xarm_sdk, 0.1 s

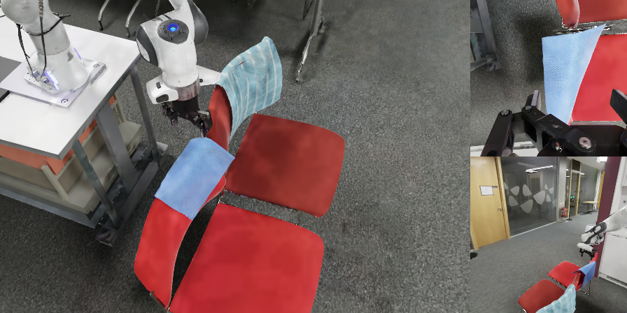R 568 -156 869, 2 1 -100, 100 -7 2, 88. Camera 938 -782 1705, -21 56 -80, 94 35 0
arm.set_servo_cartesian([568.3, -155.5, 869.1, 179.0, -0.5, 86.0])
arm.set_gripper_position(850)

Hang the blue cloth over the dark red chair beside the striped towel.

arm.set_servo_cartesian([570.4, -168.6, 865.1, 179.5, -0.8, 85.5])
